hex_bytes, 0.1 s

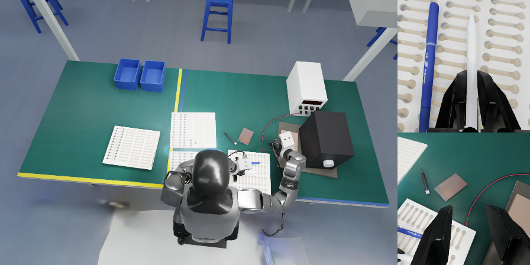R 363 993 460, -29 58 76, 93 0 36, 36. L 244 1138 365, 65 76 3, 7 -2 -100, 10. Camera 1165, 2 89 46, 100 -2 0

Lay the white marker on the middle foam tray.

8008008008008008008EA7FA8038037F98017F7FFF
